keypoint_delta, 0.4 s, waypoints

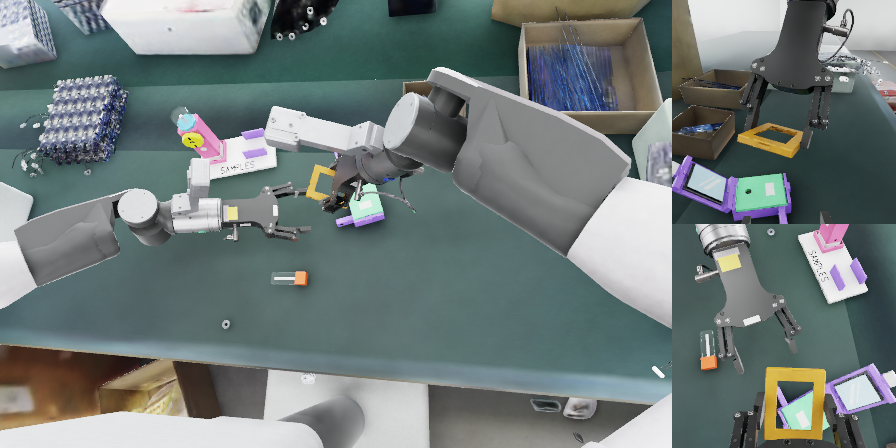R -113 565 275, -54 82 20, 28 -5 96, 55. L -182 633 262, 93 35 11, 12 0 -99, 68. Camera 737, -17 92 34, 98 18 0

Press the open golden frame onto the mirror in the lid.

R507539494485477578513473538 L519563485501515522480514527
